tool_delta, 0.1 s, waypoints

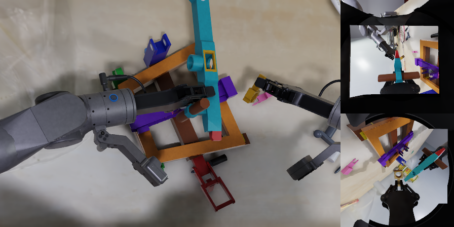R 301 671 232, -70 50 50, -68 -68 -27, 9. L 183 647 196, 95 18 25, -18 98 -2, 22. Camera 848, 18 96 23, 98 -18 0

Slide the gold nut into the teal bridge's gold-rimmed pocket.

R497508501493499494491 L502499502501501500488
